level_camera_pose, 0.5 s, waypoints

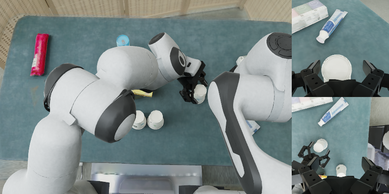R 269 773 266, -1 100 0, -5 0 -100, 85. L 236 1030 374, 59 71 -37, -51 -3 -86, 85. Camera 1100, 1 94 33, 100 -1 0
R567693316499600500495500400085 L559757344559571463449497414085

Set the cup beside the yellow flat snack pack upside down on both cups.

L564761344562570466452500412085
